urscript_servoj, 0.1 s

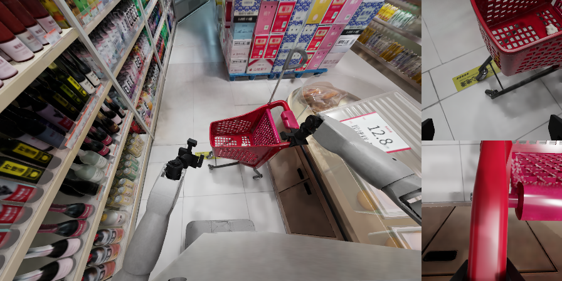R joints -26 -56 40 82 21 -13 75, 556 -423 707, 1 10 -99, 100 -1 1, 25. L joints -14 17 -11 -116 5 49 12, 495 141 744, 68 -32 -67, -42 -91 0, 89. Torso joints -367. Base. Camera 157 60 1414, 53 -1 -85, -3 -100 -1
servoj([-0.4504, -0.9699, 0.6944, 1.4272, 0.3677, -0.2241, 1.3138]) # right
rq_move(185) # right
servoj([-0.2418, 0.3006, -0.1926, -2.0191, 0.0910, 0.8600, 0.2134]) # left
rq_move(2) # left
set_torso([-0.367])
set_base([0.000, 0.000, 0.0000])

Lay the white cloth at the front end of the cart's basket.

servoj([-0.4863, -0.9567, 0.7207, 1.3959, 0.4087, -0.1669, 1.3109]) # right
rq_move(214) # right
servoj([-0.2420, 0.3006, -0.1926, -2.0124, 0.0910, 0.8534, 0.2134]) # left
set_base([0.000, 0.000, -0.0013])
